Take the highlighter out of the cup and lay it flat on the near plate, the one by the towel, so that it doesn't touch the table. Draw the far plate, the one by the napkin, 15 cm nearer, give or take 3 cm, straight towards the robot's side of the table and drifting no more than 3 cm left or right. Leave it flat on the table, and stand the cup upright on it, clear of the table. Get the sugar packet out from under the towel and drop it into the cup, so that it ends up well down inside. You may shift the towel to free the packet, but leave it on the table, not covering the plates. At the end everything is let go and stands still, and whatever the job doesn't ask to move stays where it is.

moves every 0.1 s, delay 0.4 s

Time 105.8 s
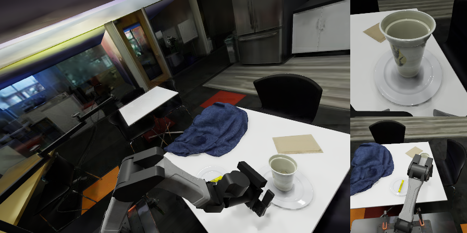C530 R525662321577555532538500407072

R521491511502498495500
R521489510502498495500
R521487508502499494500
R520488507502499495500
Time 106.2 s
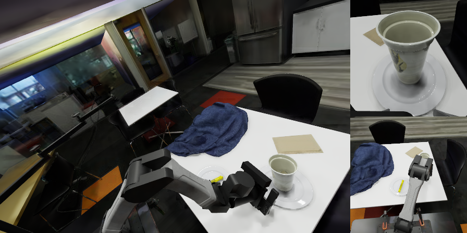C530 R528664322578553533539501408072

R518490507502499495500
R518489507502499495500
R516487506502499495500
R515485506502499495500
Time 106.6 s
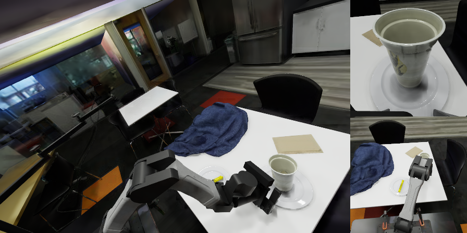C530 R531666324578553534539501408072

R515483506501499495500
R515482506501499495500
R515483506501499495500
R514484506501499495500
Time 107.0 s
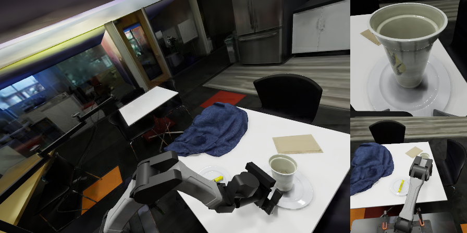C530 R532668324578553534539501408072

R511486504501499496500
R506491502
R503494502
R502495501
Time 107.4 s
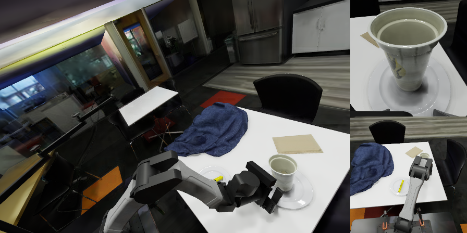C530 R534666325579551534539501408072

R502496501
R502496501
R502496501
R501497501
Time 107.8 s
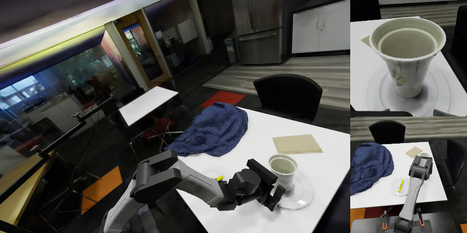C530 R535664325580550535540500408072

R500498500
R501498500
R501498500
R501498500
R501498500
R501498500
R501498500
R501498500
R501498500
R501498500
R505505502
R509511504
R509519504
R502532503500500503500
R495537502499500505500
R493534501499500505500
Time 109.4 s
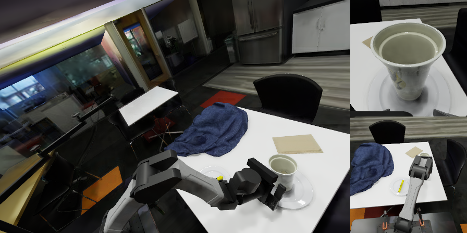C530 R539661326581546535540500408072

R494527501499500504500
R496524501
R495525500
R493527499500501503500
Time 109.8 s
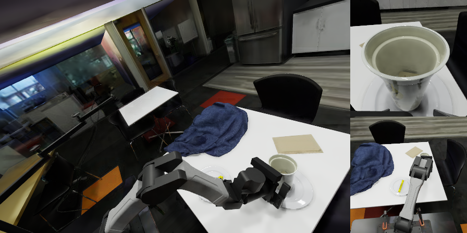C530 R541666327581547536540500409072

R492529499500501504500
R492527499499501504500
R493523499499501504500
R493519499499501503500
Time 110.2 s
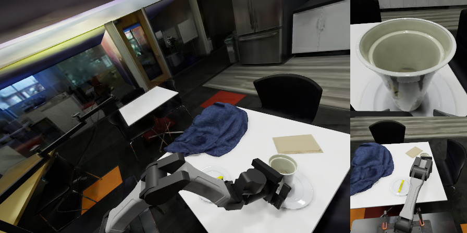C530 R542668327581546536541500409072

R494517499
R493518499499501503500
R493518498499501503500
R493516498
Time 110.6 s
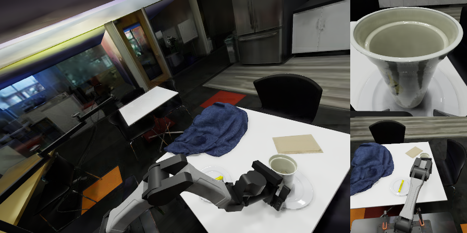C530 R541670327581547536541500409072

R495511498
R496508499
R496508498
R496508498
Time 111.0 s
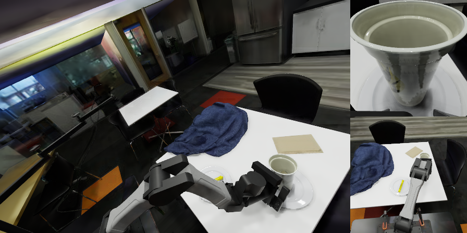C530 R540673327580548536541500409072

R496508498
R496508498
R496507498
R496507498
R496507499
R496507499
R497507498
R497507498
R497506499
R497506499
R497506499
R497506499
R497506499
R488507488499501503500
R480507477499503504500
R471508472499503505500
R464508469499502506500
R463507467499501506500
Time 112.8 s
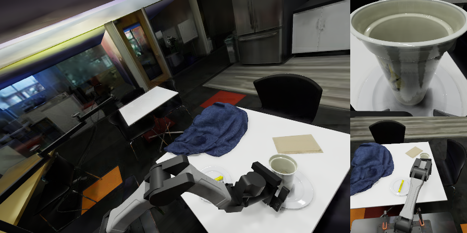C530 R540673327581547536541500409072

R462507468499501505500
R461507469499500505500
R461507470499500505500
R461507471499500506500
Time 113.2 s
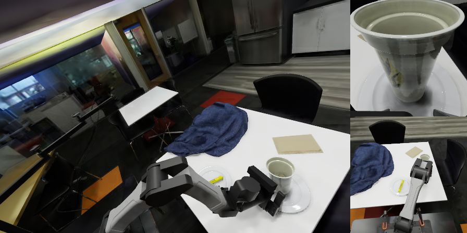C530 R534673323582546535539500408072

R461507471499500506500
R460507471500500506500
R459507472500500506500
R460506472500501505500
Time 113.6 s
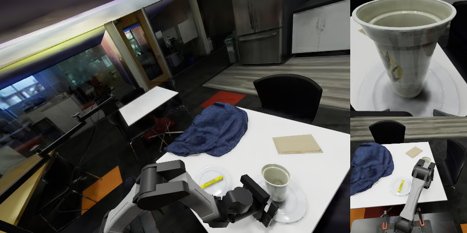C530 R525672316582546534539499408072

R461505474501501505500
R467498480501500504500
R473491486501499503500
R482484492
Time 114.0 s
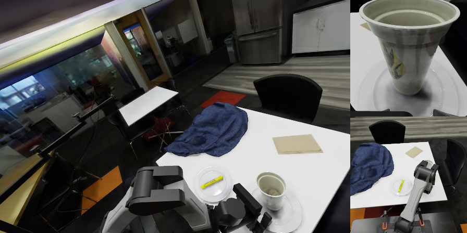C530 R516672309582546534539498408072

R489477497502498501500
R493469494502499499500
R495461490502500497500
R494451488502500496500
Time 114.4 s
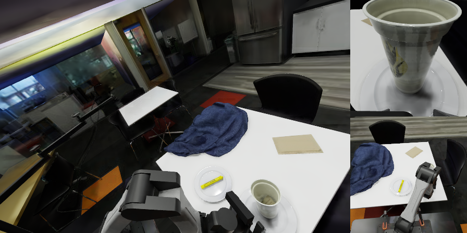C530 R509672305581548533539498408072

R495441489502499493500
R495431491501498491500
R495425493501496489500
R494427494501495488500
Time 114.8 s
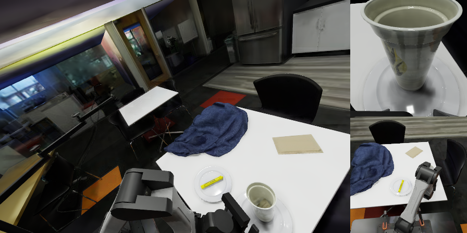C530 R502671303577555532537502407072

R492432494502494488500
R498447497502494489500
R505458500501495489500
R509466502501495490500
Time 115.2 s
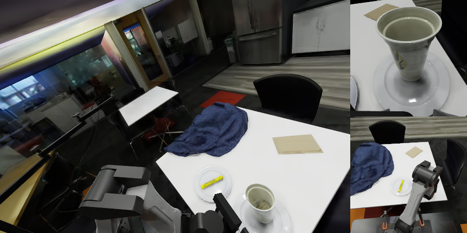C530 R494660300576556531536503407072

R509468502500496490500
R510467501500496489500
R510466501500496489500
R511469500500497490500
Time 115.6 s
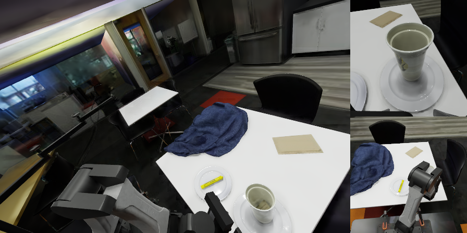C530 R492655299576556533537504407072

R510475500500498492500
R506485500500499495500
R503492499
R502497499
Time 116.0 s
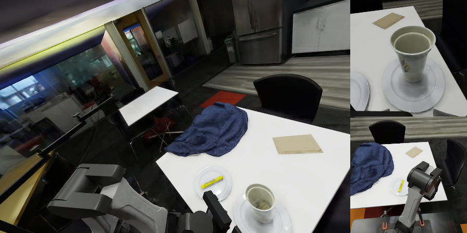C530 R492651299577553535539503408072

R501498499
hold
hold
hold
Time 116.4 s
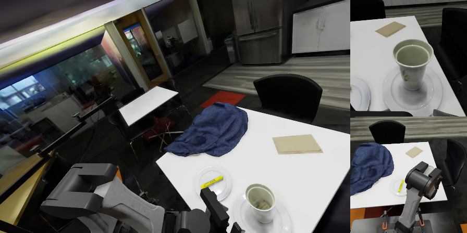C530 R494647299579549536541501409072

hold
hold
hold
hold
hold
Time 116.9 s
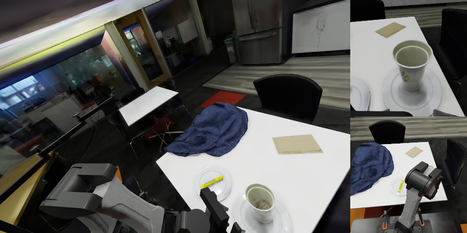C530 R494647299580549536541501409072

hold
hold
hold
hold
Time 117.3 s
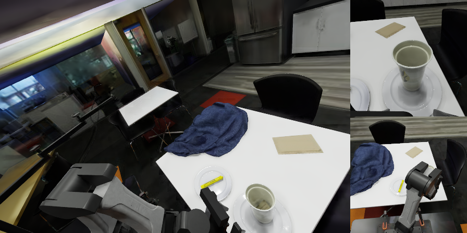C530 R494646299580549536541501409072

hold
hold
hold
hold
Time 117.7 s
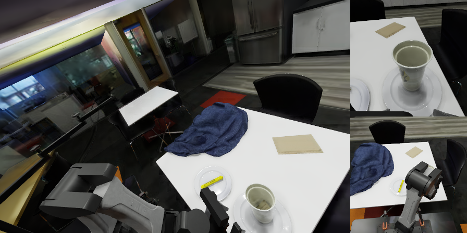C530 R494646299580549536541501409072

done
